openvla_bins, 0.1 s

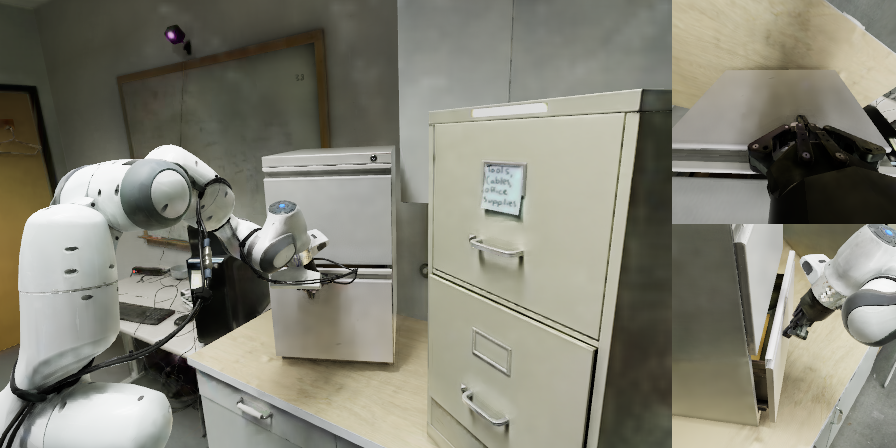R -75 209 1160, 16 73 67, -98 1 22, 0. Camera 739, -5 -97 -23

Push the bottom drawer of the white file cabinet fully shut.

128 127 131 128 128 128 0
